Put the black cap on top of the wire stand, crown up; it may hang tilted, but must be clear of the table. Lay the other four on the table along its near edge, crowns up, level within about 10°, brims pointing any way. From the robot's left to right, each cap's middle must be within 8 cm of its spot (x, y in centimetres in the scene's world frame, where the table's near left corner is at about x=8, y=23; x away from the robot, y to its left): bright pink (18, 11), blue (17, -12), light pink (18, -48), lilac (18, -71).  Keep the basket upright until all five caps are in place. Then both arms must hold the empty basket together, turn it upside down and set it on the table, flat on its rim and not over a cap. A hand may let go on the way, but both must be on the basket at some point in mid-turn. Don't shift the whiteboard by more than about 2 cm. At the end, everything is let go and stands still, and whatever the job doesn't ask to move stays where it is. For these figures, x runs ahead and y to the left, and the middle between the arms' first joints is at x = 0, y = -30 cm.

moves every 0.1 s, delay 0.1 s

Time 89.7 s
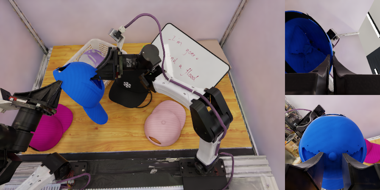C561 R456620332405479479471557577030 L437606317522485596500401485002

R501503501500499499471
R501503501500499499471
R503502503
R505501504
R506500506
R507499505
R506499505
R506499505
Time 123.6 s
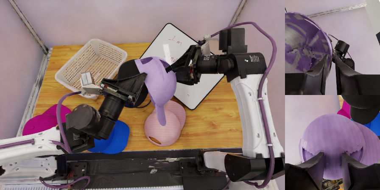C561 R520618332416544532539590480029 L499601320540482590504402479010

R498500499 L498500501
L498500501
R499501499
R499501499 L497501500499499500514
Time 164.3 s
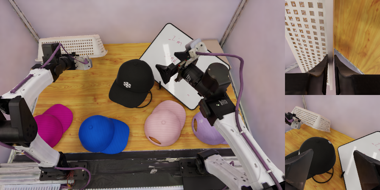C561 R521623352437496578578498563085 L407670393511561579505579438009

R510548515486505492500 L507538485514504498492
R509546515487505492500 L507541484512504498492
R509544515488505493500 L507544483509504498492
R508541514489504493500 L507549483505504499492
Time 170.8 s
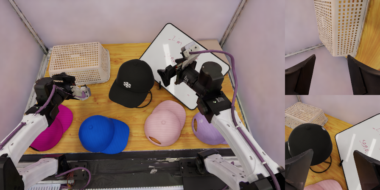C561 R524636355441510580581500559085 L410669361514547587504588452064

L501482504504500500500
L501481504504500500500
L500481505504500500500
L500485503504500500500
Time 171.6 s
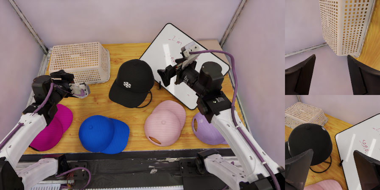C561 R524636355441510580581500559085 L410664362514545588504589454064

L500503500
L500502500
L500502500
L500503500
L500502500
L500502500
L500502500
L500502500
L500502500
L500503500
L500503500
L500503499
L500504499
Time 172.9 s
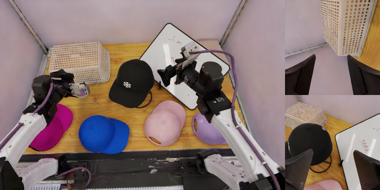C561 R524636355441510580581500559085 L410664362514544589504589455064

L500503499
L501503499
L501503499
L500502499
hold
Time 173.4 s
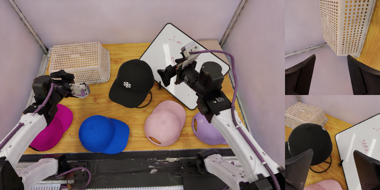C561 R524636355441510580581500559085 L410665362514545588503589455064

hold
hold
hold
hold
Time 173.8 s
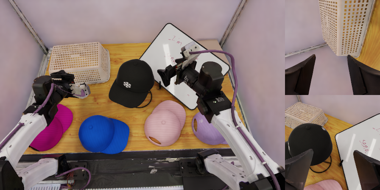C561 R524636355441510580581500559085 L410665362514545588503589454064

hold
hold
hold
hold
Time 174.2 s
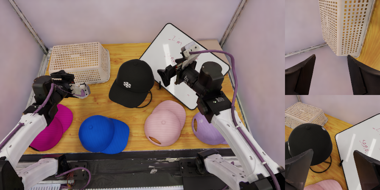C561 R524636355441510580581500559085 L410665362514545588503589454064

done
